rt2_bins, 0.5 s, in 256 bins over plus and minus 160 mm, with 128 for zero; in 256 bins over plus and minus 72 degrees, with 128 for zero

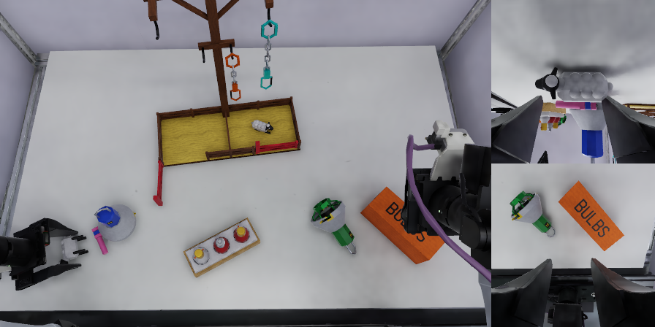R 234 -322 249, 49 1 -87, 1 -100 0, 48. L 206 373 32, 7 -36 -93, 96 27 -3, 72. Camera 68 -35 899, 37 2 -93, 0 -100 -2

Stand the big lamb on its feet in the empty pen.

0 128 128 128 128 128 128 113 129 125 119 129 128 129 44
